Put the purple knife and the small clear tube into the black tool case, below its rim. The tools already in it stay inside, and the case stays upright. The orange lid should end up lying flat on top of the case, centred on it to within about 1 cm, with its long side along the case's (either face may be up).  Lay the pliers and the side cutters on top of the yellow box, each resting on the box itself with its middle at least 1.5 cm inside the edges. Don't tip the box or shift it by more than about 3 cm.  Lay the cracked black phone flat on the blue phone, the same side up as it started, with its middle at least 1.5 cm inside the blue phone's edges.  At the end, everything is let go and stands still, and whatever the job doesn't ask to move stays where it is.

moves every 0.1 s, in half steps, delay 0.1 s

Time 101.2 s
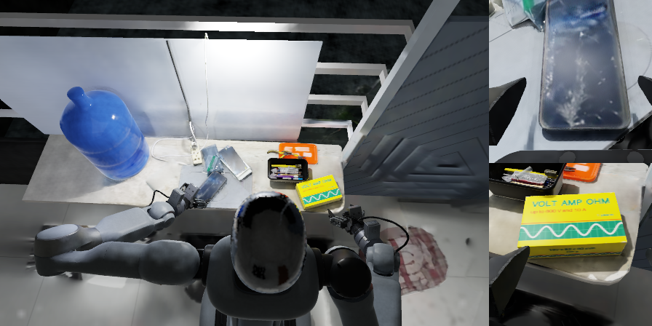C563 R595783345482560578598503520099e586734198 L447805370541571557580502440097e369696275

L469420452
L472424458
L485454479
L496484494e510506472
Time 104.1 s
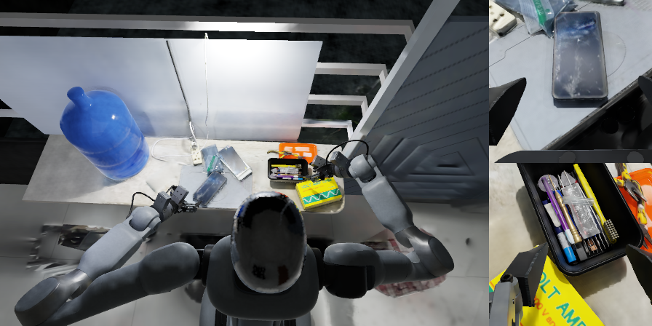C563 R565792394447579531541493591068e637733285 L441791362541571558580502440097e372697247

R477512555496476494500
R475510555494476492494
R477510555494478492500
R475510553496476494494e463486592
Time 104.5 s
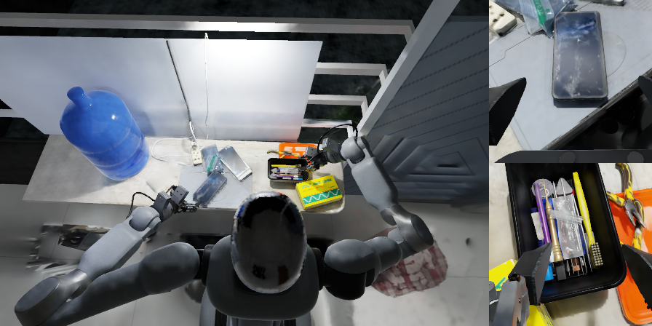C563 R559794404447583518524494597062e629735304 L441791362541571558580502440097e372697247

R477512553496476494500e459478592
R479512553494476492494
R477512553494476492500
R488508533496488494500
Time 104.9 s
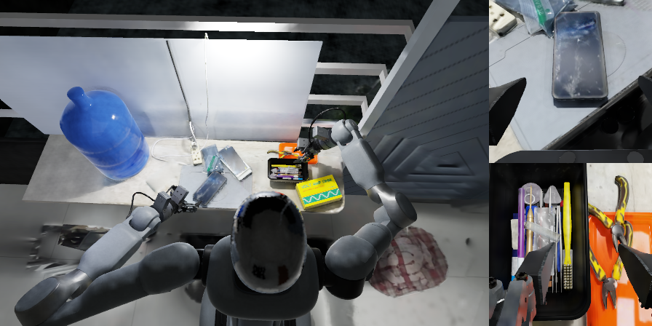C563 R553796414448586506505496600056e620732321 L441791362541571558580502440097e372697247

R492508530496490494500e475468549
R490510528496486494500e469462554
R486506533498484494500
R497506518498492498500
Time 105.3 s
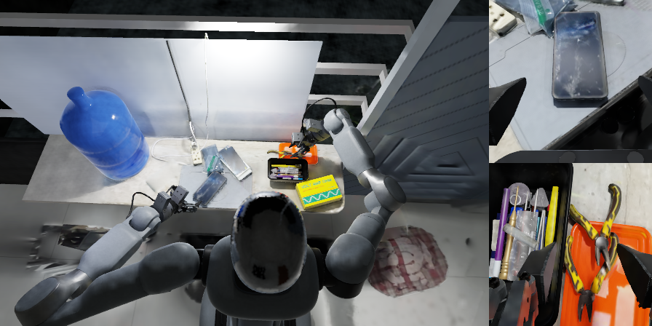C563 R550797419451587500495497600055e613727332 L441791362541571558580502440097e372697247

R499506516498496498494
R497506516498494498494e480470529
R491502518498492498495e478464533
R503504514498494494500
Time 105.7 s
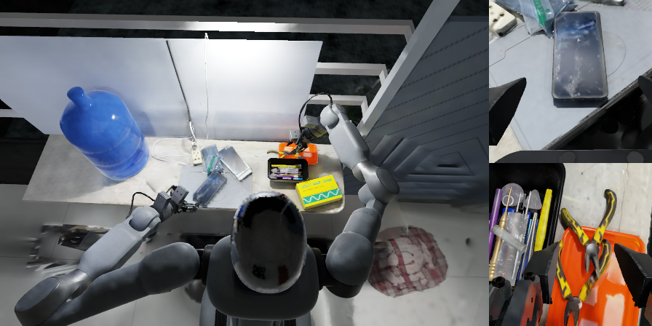C563 R548798423452588497490498600050e608724337 L441791362541571558580502440097e372697247

R499506510498494496500
R495504512498494498500
R497504512498496498500
R499502512500496498500e485474519
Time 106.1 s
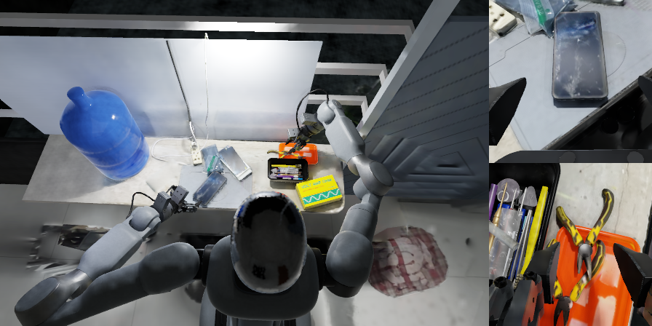C563 R547798425454588494486500599049e604721342 L441791362541571558580502440097e372697247

R502502506e495476512
R508502502
hold
hold
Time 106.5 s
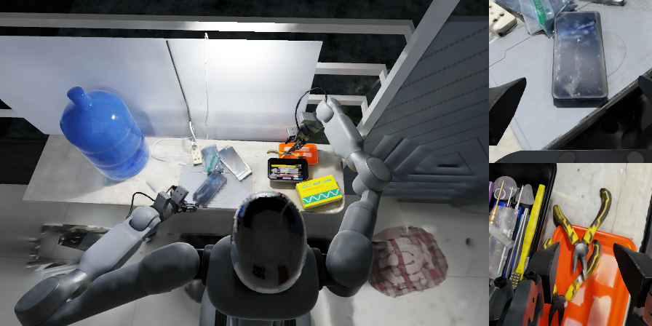C563 R547799425454589493485500599049e602719344 L441791362541571558580502440097e372697247

hold
R500520502500496500500
R498540500500492500500
R492552498498494498500
R490552495498496498500
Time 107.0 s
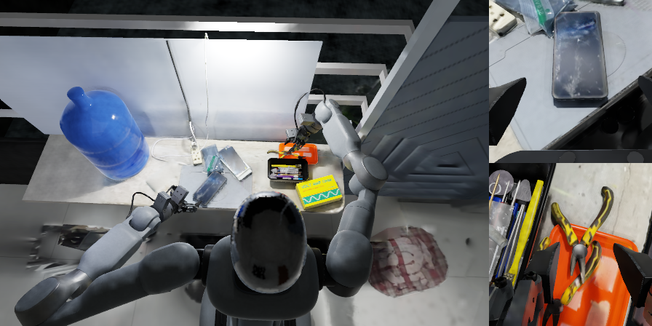C563 R547804425455589492481500598049e599720345 L441791362541571558580502440097e372697247

R486544495
R486540495e484502507
R486534495e488498507
R492528496
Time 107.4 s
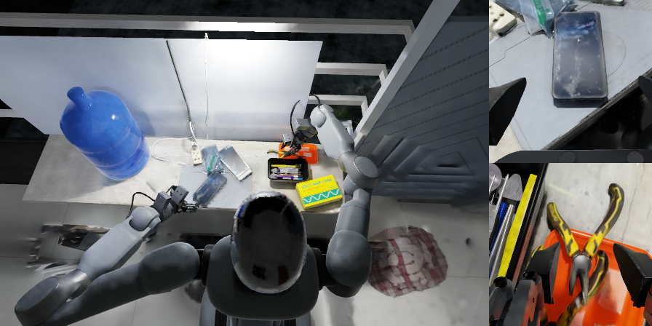C563 R543812425455589491480500598049e595722346 L441791362541571558580502440097e372697247

R496514498500500500460
R498506498500500500460
R500504498500500500461
R500504498500500500469
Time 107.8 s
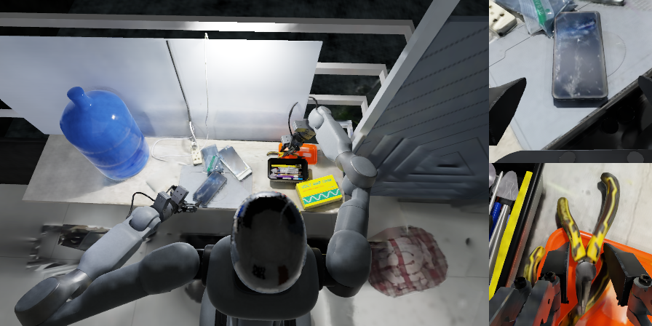C563 R543813425455589491480500598032e594722346 L441791362541571558580502440097e372697247

R500504498500500500469
R500502498498500498469
R502486508
R501468518
R503430518
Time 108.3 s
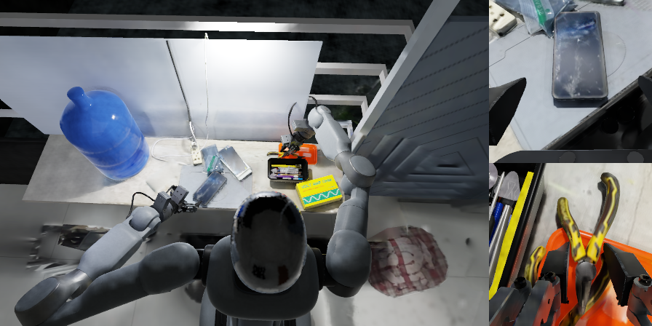C563 R543812425456589490480501598032e596720346 L441791362541571558580502440097e372697247

R502404508502502502490
R515408487504514504490
R526424467504526504490
R535440452504528504490e622470425
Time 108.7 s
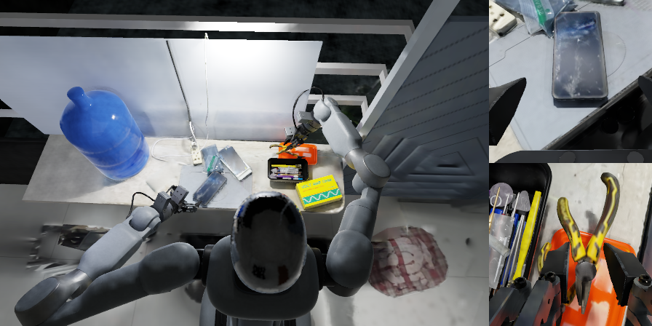C563 R549796424454589497493500600032e607715341 L441791362541571558580502440097e372697247

R525444447504526506490e604470424
R527452447502524502490
R527454453502524504490
R508468472502512504490
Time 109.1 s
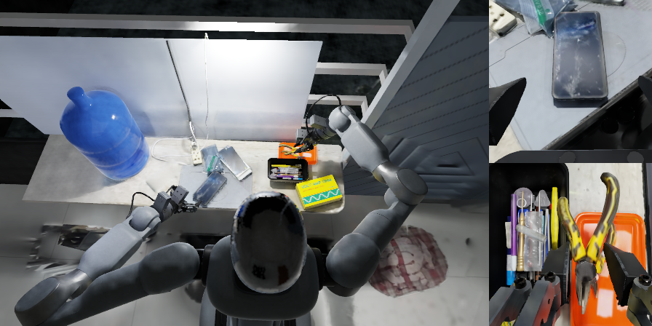C563 R556787415452588508513499599032e625711328 L441791362541571558580502440097e372697247

R497486490
R490494499
R494496502
R496496502
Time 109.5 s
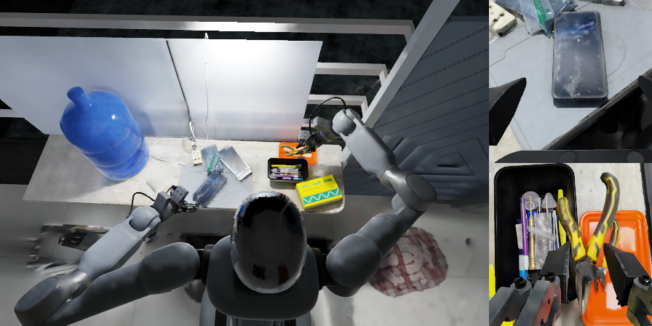C563 R556785414452587508514498599032e629710324 L441791362541571558580502440097e372697247

R496496502
R496496502
R498496500
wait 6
R517506485502512500490
R532512468502524502490
R541518452500528502490
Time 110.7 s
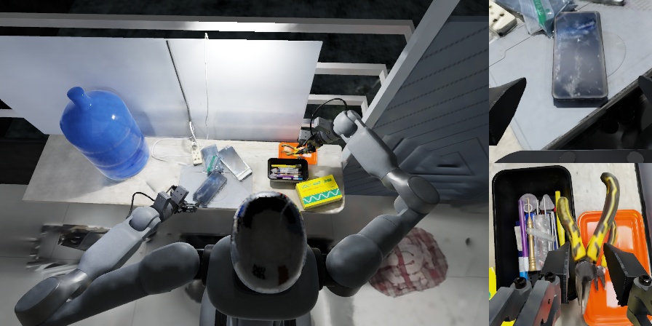C563 R560786412452587514524497597032e632710318 L441791362541571558580502440097e372697247

R533516452500526504490
R531514454502526504490
R535516454502528502490
R533516452502526502490
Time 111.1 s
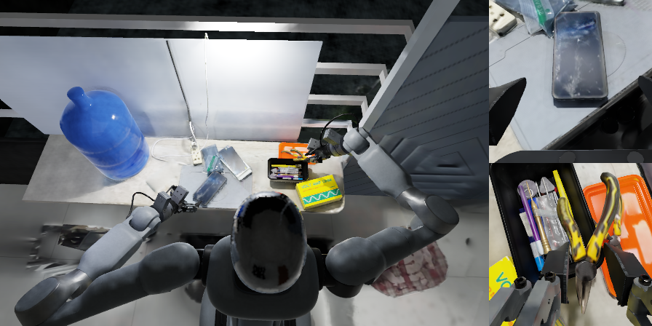C563 R568788403455586525544497590032e640710303 L441791362541571558580502440097e372697247

R533516452502526502490
R535518452500528502490
R535516452500526504490
R535516454502526504490
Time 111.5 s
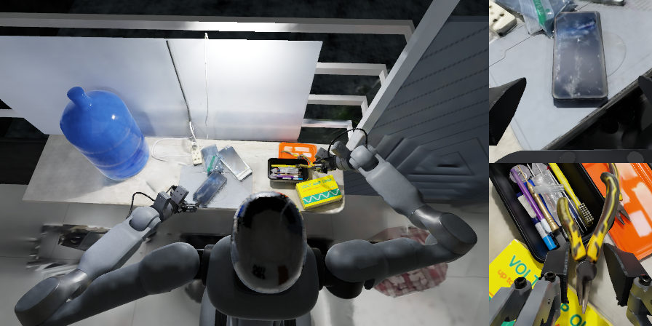C563 R576791395459584535561498579032e645707289 L441791362541571558580502440097e372697247

R537516454502528502490
R533516452500526502490
R533516454500526502490
R536516456502528502490
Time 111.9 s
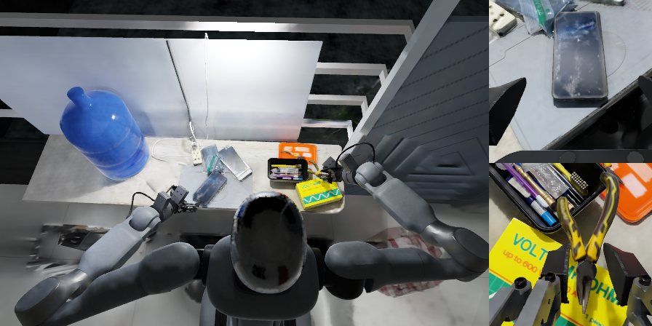C563 R584793387465583544577498564032e648701277 L441791362541571558580502440097e372697247

R535518452502528502490
R535520450500526504490
R533520450500526504490
R534528456500524502490
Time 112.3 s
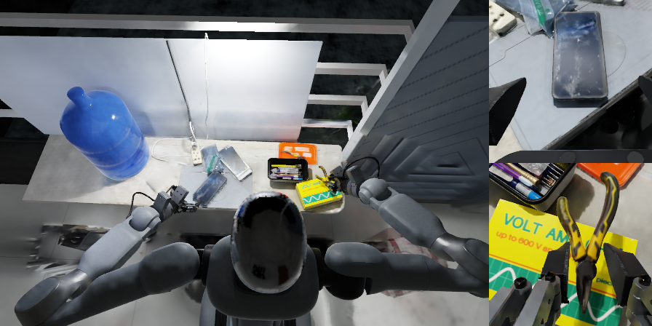C563 R593796379474581552588499547032e649693269 L441791362541571558580502440097e372697247

R526536459498520502490
R513542475498512502490
R503542488
R500528496500500500520
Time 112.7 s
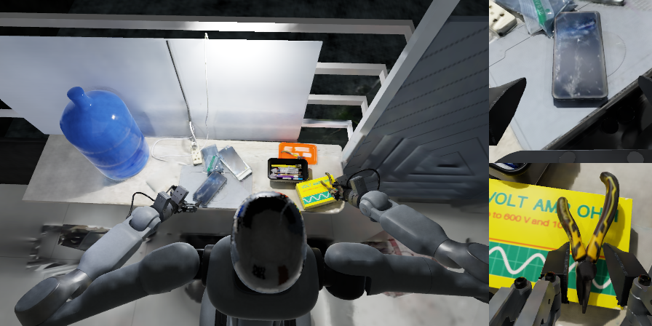C563 R595803374477581554592500539032e649691266 L441791362541571558580502440097e372697247

R506512498500500498520
R506504500500500498518
R504504498500500500505
R504504498
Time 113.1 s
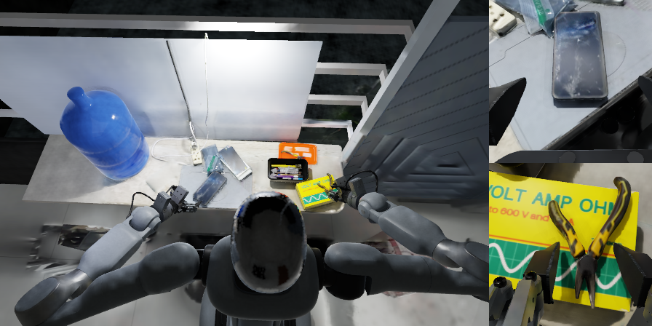C563 R595804373477581554592500539050e649692267 L441791362541571558580502440097e372697247

R504504498
R504504498
R496470508498494498500
R491438518496488498500
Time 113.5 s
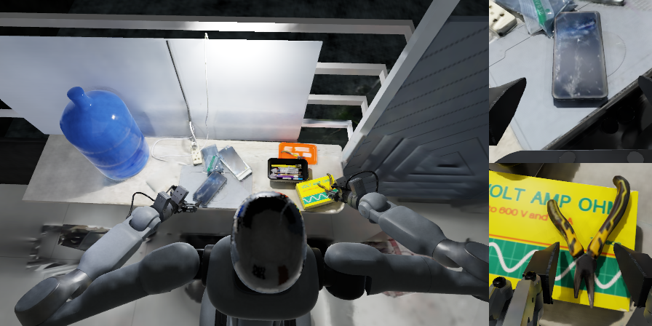C563 R596804373477582552592500540050e649692267 L441791362541571558580502440097e372697247

R478426543498478500500
R471442553496472500500
R477454557496474498500
R481456555496476498500
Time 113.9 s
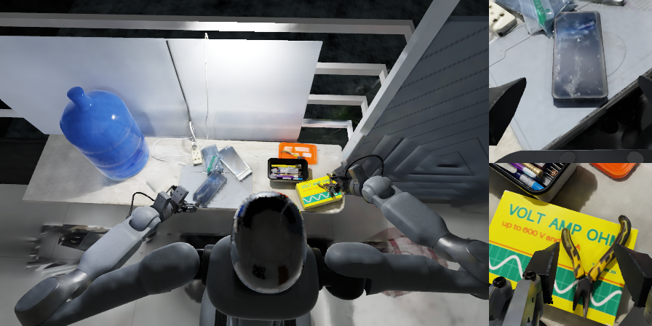C563 R591792380469585544583501556050e649694270 L441791362541571558580502440097e372697247

R490474534498486500500
R499486520
hold
hold
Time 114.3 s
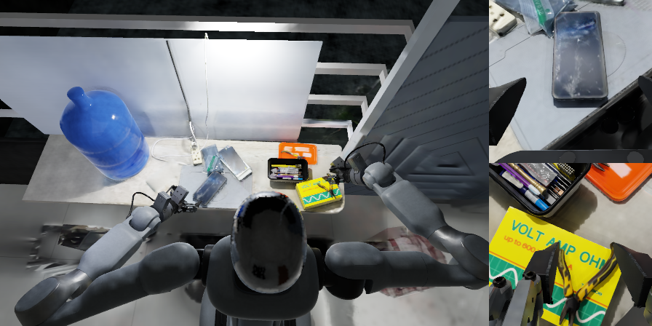C563 R589789385467585541579502561050e648699275 L441791362541571558580502440097e372697247

hold
R487504521498488500500
R478512539494476498500
R475512555494474498500
R479510557494476500500
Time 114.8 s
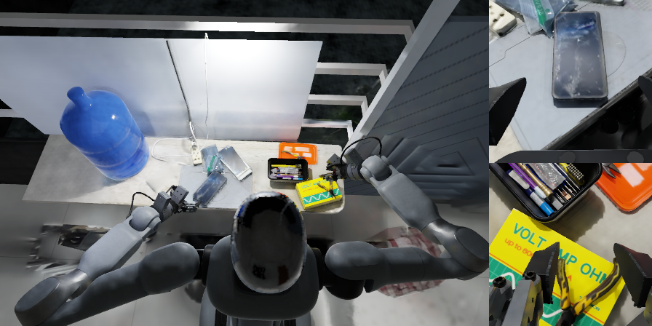C563 R585791390463587533569503572050e647704284 L441791362541571558580502440097e372697247

R479514553492476500500
R481514553492474498500
R479514555494474498500
R479514555494474498500
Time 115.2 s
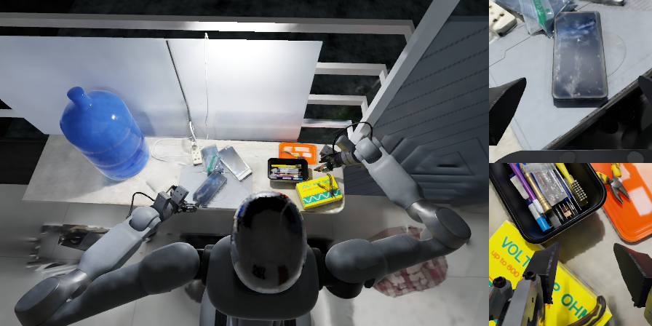C563 R579794400458589520554506584050e641711301 L441791362541571558580502440097e372697247

R481516553492474498500
R481514553492474498500e451496593
R481514553494474498500e445492591
R485516553494474498500
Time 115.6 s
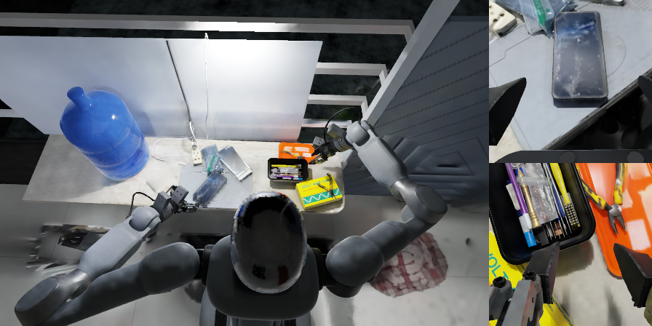C563 R573796410456590506535510593050e631712319 L441791362541571558580502440097e372697247

R485516549492478498500
R492514544494482496500
R494510536496486498500
R501506520498494498500
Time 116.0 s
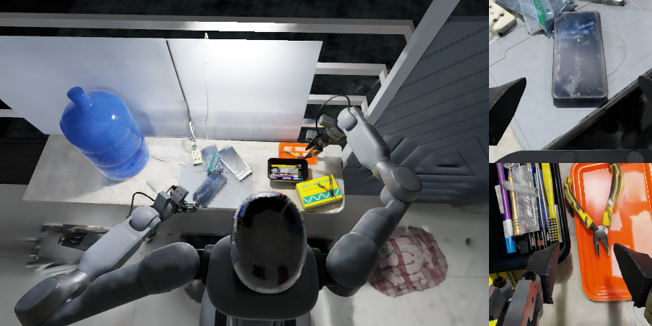C563 R569799418457590496520514597050e619712333 L441791362541571558580502440097e372697247

R501506516498494498500
R497506514496492500500e466484532
R491504518498492500500e462482534
R503504514498494496500
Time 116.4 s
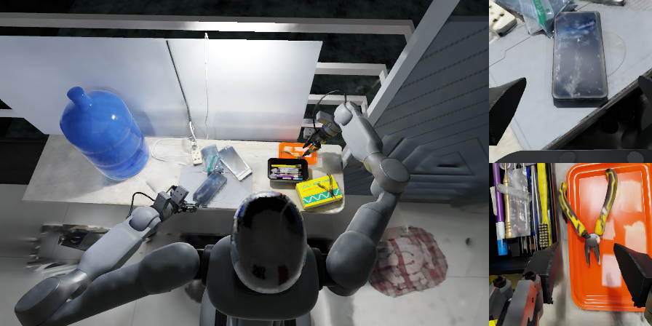C563 R568800421458590492515515598050e612711339 L441791362541571558580502440097e372697247

R501504512498494498500
R495504512498494500500
R497504512498496500500
R499504510500496498500
